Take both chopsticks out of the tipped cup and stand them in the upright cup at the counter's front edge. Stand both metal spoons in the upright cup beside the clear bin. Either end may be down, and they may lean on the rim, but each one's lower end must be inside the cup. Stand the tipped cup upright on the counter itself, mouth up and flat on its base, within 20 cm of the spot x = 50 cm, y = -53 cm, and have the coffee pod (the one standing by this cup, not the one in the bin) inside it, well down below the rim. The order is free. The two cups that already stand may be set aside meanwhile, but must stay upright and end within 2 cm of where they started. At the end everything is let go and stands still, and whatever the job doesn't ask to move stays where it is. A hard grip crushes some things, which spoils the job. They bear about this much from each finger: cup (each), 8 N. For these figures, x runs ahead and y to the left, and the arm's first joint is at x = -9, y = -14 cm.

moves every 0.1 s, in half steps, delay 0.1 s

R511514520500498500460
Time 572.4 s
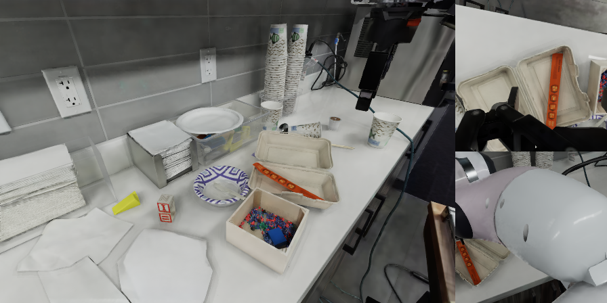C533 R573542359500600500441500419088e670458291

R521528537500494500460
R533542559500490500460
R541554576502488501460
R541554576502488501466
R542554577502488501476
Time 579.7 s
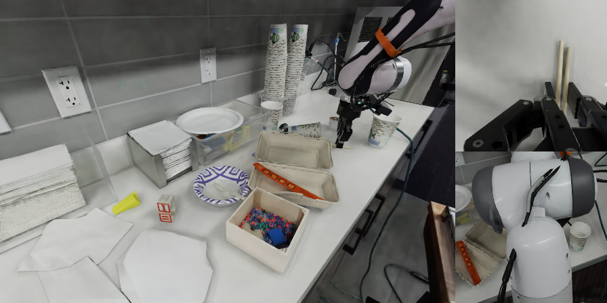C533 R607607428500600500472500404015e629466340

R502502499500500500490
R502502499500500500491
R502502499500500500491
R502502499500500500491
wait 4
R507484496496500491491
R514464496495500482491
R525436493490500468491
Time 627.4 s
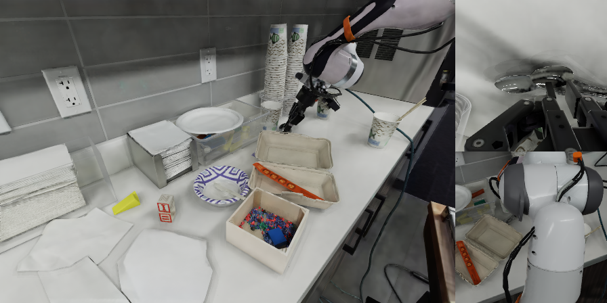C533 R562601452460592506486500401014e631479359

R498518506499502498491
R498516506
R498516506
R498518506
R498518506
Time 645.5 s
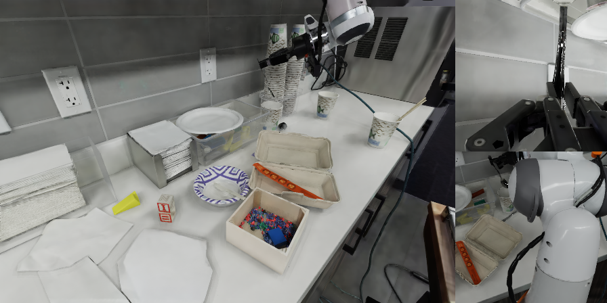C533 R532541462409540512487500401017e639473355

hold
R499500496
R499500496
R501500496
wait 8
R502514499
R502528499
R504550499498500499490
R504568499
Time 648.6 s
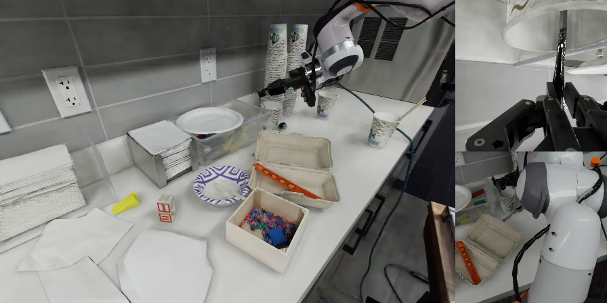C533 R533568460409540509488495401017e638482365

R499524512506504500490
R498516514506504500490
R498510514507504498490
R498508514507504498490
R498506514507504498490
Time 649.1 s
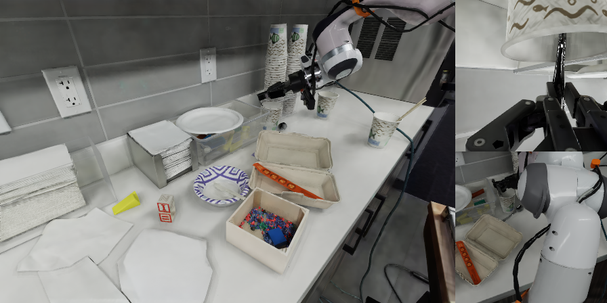C533 R533571460409540509488495401017e638483366

R498506514507502498490
R497506512
R498504508
R498504506
R499504504
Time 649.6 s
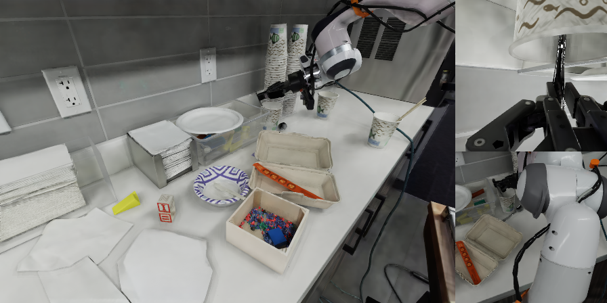C533 R532571462409541511487498401017e638484366

hold
hold
hold
hold
R501498498498500499516
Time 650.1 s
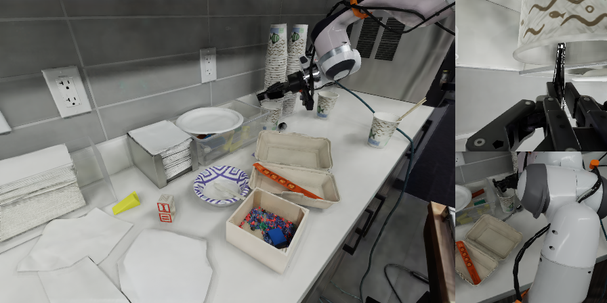C533 R532572462409541511487498401017e638484366

R501498498498500499516
R505498497498500499516
R507496498498500499508
R518492495
R531484492
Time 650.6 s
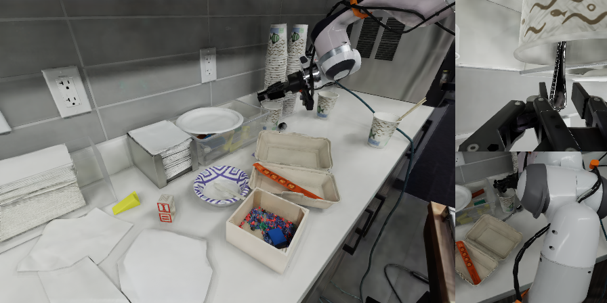C533 R533572462409541511487498401032e638484366

R551474488
R571464483
R585464479496498493500
R593468475496498484500
R591482474492496469500
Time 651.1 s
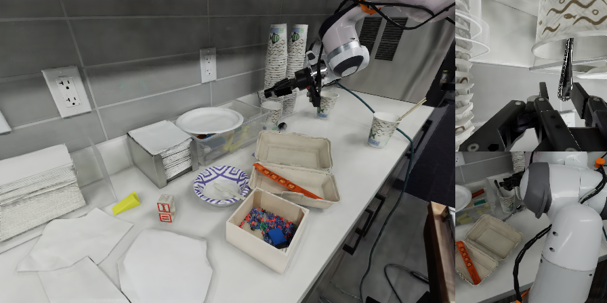C533 R541569465410541513485500401032e640481364

R585492472491494458500
R580502475489494451500
R574508480488496447500
R570520483487498444500
R566528488487498444500
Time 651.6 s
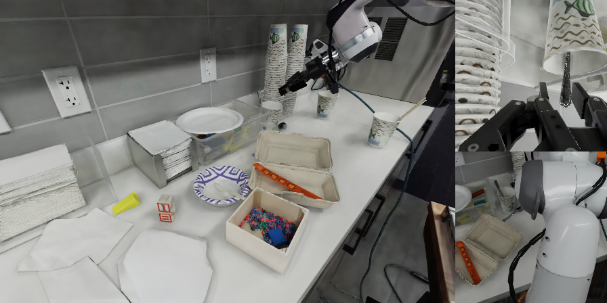C533 R555568466423563511487501401032e640476359

R550548492490500447500
R538568492489500451500
R522580490491500460500
R510582495493500467500
R504576499493500475500
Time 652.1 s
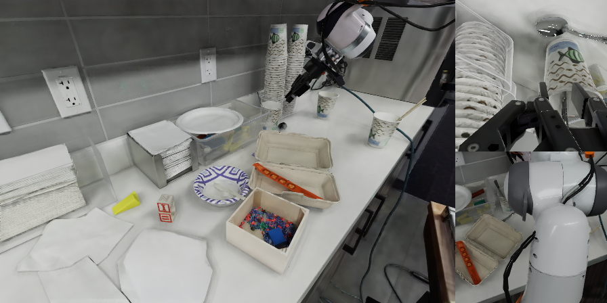C533 R562575466443582508488501401032e635476357

R503566503495502480500
R507548506496502484500
R507540506498502487500
R507532506498502487500
R507530504499502489500
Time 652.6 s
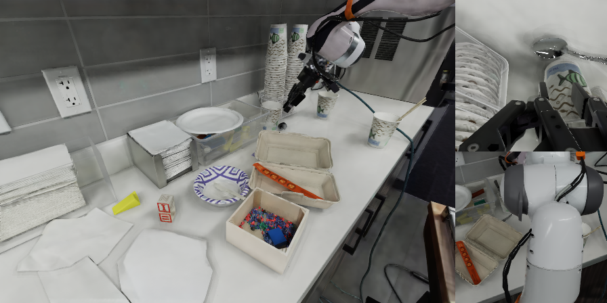C533 R561586465453588505489500401032e631480360

R505530504499502489500
R506532502499502489500
R508532502497502489500
R508530502497504489500
R508524502498504491500
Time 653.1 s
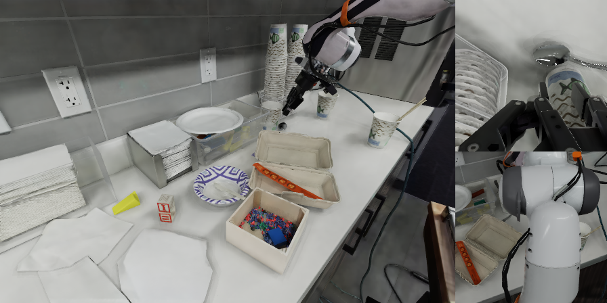C533 R561590465456590505489500401032e630481361

R508518502498502493500
R508514502498502493500
R510510501500502494500
R510510501498502493500
R509510498497502495500
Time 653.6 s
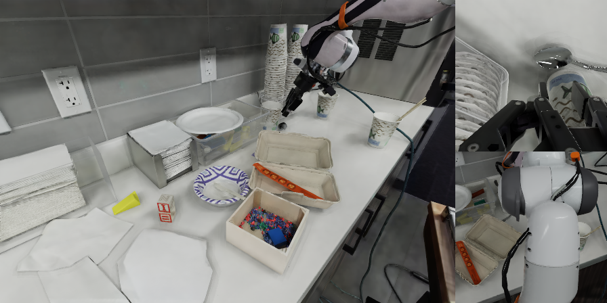C533 R561591465457590505489500401032e629482362

R507510498
R504508499
R504504499
hold
hold
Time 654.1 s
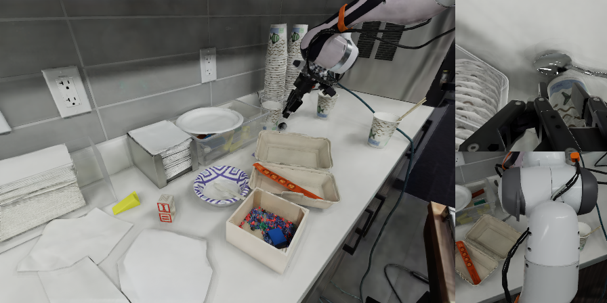C533 R562593465460591505488500401032e629483362

hold
hold
hold
hold
R497500495
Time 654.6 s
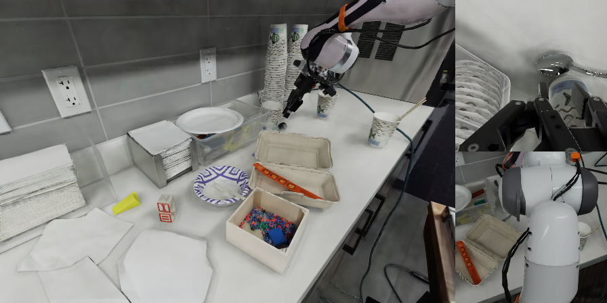C533 R562592466460591505487500401032e629483363

R497498495
R497498497
hold
hold
hold
hold
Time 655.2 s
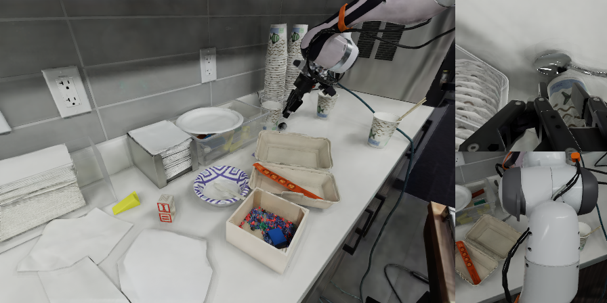C533 R562592465459591504488499401032e629483363

hold
R498512501501506504468
R494524500502514507468
R487540501505522512471
R483550501506526516481
R487544501504522514490
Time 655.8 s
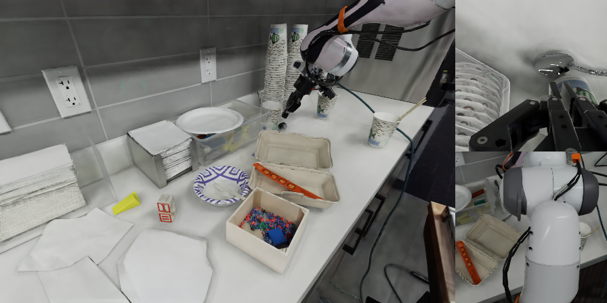C533 R561595466457590507483499401005e629483363

R492540500504516509500
R495534503505510506500
R494526505505508506500
R495524503503506503500
R497524503503504503500
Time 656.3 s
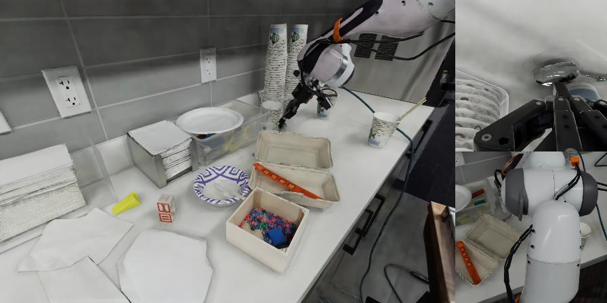C533 R559601465454588510476498403000e629486365

R496522505503504503500
R498522508505504504500
R498522508505504504500
R498520508505504504500
R498518508506502502500
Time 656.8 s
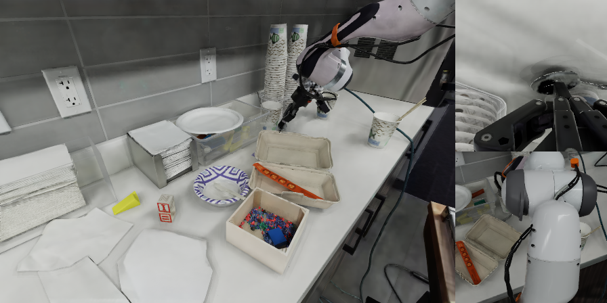C533 R558604465454588510475498403000e628487366

R498512508506502502500
R498510508506502502500
R498508508
R498508508
R500510508
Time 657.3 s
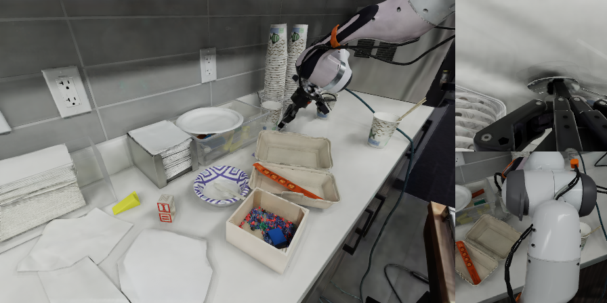C533 R558605465454588510475498403000e628488366

R499510504
R499508502
R501508498
R501508496
R502508494
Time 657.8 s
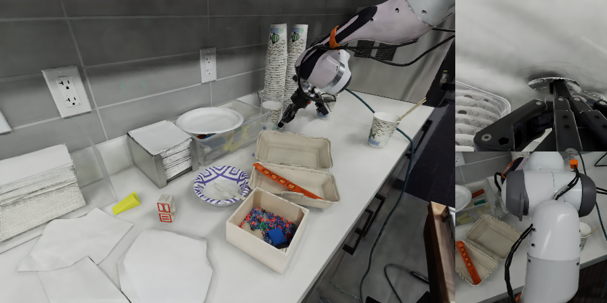C533 R558605467453587513474500403000e628488367

R504508495
R504508495
R510508495499496498500
R515508492497494495500
R528508489496486484500
R541508487495482476500
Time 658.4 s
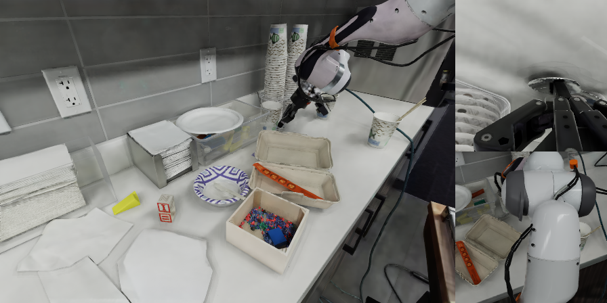C533 R558605467453587513475501403000e628488367

R554510484492474464500
R566510481487474457500
R571510479487474457500
R574510480489476459500
R574508482490478468500
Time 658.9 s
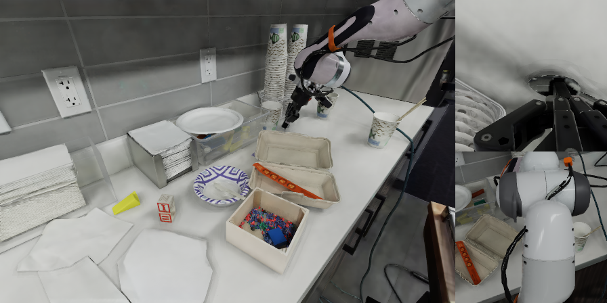C533 R563606466466594506490503401000e625488366

R574508482492478477500
R572508481494480484500
R570506481494480486500
R562496478493484488500
R554486478493488490500
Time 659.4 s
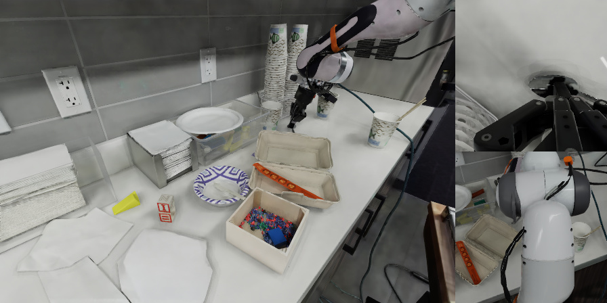C533 R571606465475597501505503400000e625488365

R542474477495490490500
R534462475496490491500
R526458466499478489500
R520456460501468490500
R516458451501458488500
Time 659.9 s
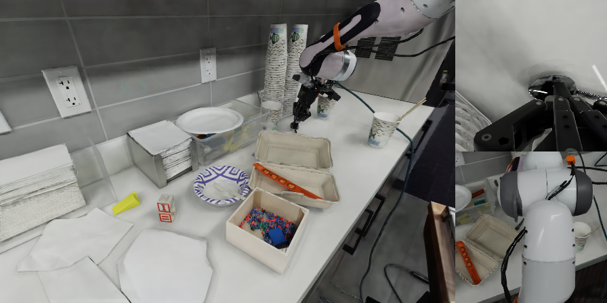C533 R574605464477597499514502401000e626487365

R512462445501452488500
R512466443503448488500
R513468441503446488500
R515470442504446487500
R517468442506446487500
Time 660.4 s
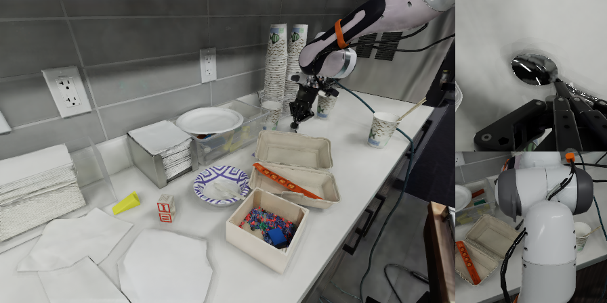C533 R572603457482598496543504410000e626483362

R516468444506446487500
R518468445506446487500
R517468447506446487500
R517468449506446487500
R517468449508446488500
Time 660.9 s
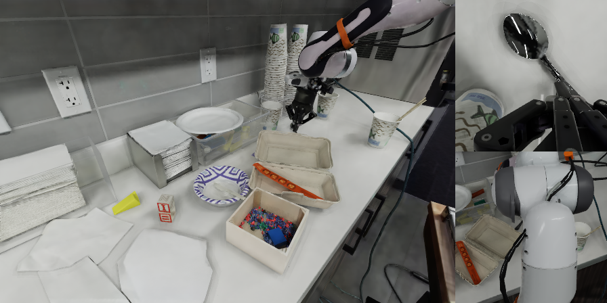C533 R570602449488599495572505430000e627480359

R517468449508446488500
R516468451508446488500
R517468455510448488500
R518470466509462492500
R519470470509468492500
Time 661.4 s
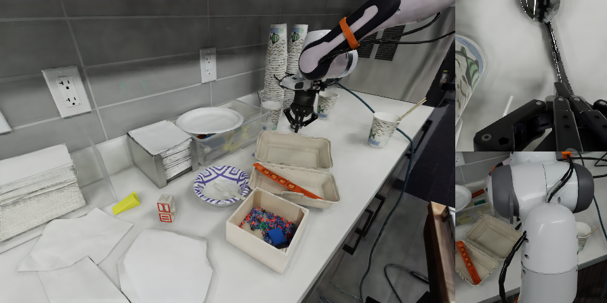C533 R569601441494600495591503459000e627477355

R520472474509472492500
R519472476509472492500
R518472480507474491500
R516472480507476491500
R516472480509476492500
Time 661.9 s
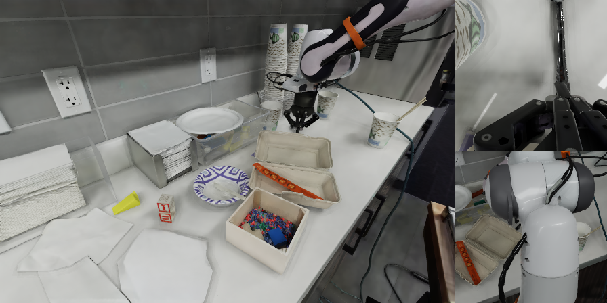C533 R568601437497600496597502476000e627475353

R518474482508478494500
R518474487506486493500
R521474493506492495500
R521474498506496495500
R521474500506498495500
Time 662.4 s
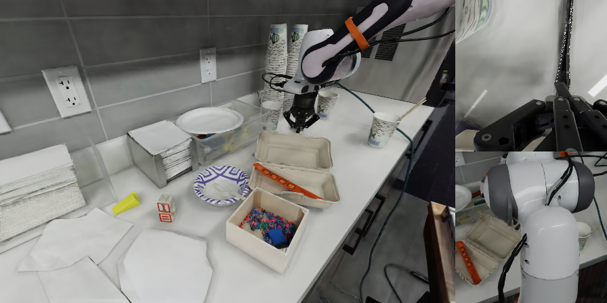C533 R568600434498600497599501487000e628473351

R521476500506500495500
R519478499
R515484498
R509492498
hold
